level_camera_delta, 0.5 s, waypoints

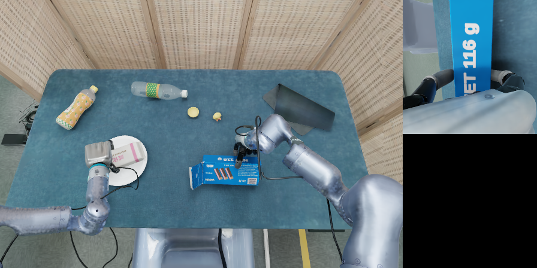R 126 754 196, -26 72 -64, 6 67 74, 45, tips 6 92 121, -4 129 144, -12 76 84, -30 80 77, -49 79 77. L -329 795 215, 24 97 6, -38 3 93, 74, tips 7 77 130, 18 141 142, 24 86 75, 38 85 65, 53 88 52. Camera 835, 0 93 37, 100 0 0

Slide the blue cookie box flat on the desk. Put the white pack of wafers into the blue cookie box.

R498516513486504503545t499489512i501512500 L500500500500500500481t500500500
